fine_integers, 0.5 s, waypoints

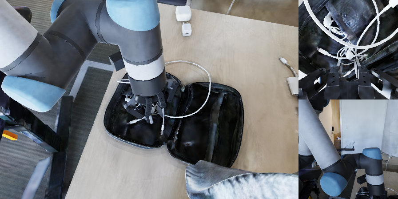R 509 -150 37, 12 -22 -97, 88 47 0, 26. Camera 483 -372 554, 2 45 -89, 100 -6 0
50891,-14997,3711,14964,25035,-1951,2561

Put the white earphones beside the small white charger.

50341,-14054,3724,14935,25036,-1925,2531
